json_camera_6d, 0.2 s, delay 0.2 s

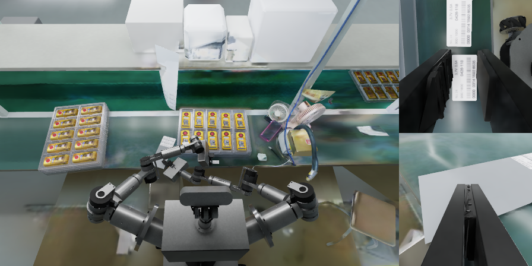R -231 194 1404, -72 -28 64, 63 -65 43, 0. L 65 188 1412, 32 52 80, -3 84 -54, 22. Camera 1315, 1 -53 -85
{"right": {"position": [-0.231, 0.194, 1.404], "rotation": [-0.297, -0.705, -0.644, 0.627, -0.653, 0.425], "gripper": 0.000}, "left": {"position": [0.065, 0.188, 1.412], "rotation": [0.947, -0.148, -0.285, -0.029, 0.844, -0.535], "gripper": 0.022}}

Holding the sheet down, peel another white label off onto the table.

{"right": {"position": [-0.231, 0.194, 1.404], "rotation": [-0.298, -0.705, -0.643, 0.627, -0.653, 0.425], "gripper": 0.000}, "left": {"position": [0.066, 0.188, 1.411], "rotation": [0.946, -0.150, -0.286, -0.029, 0.844, -0.536], "gripper": 0.037}}
